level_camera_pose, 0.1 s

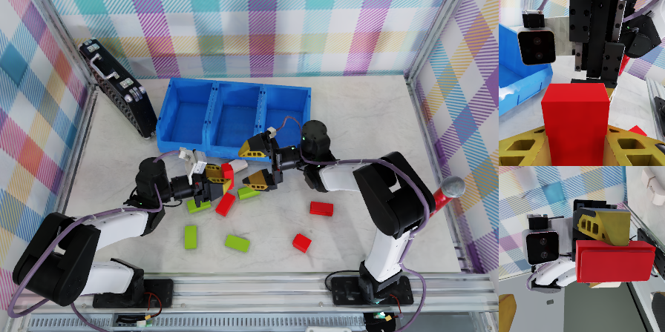R -27 751 426, -97 1 -24, 7 96 -26, 95. L -78 781 414, 95 13 30, 33 -32 -89, 31. Camera 950, -2 87 50, 100 2 0
R493688356403501476507596474095 L481695354595513530533468411031

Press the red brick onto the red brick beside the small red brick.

R491690356403500474507596474095 L480690352596501526526473407000
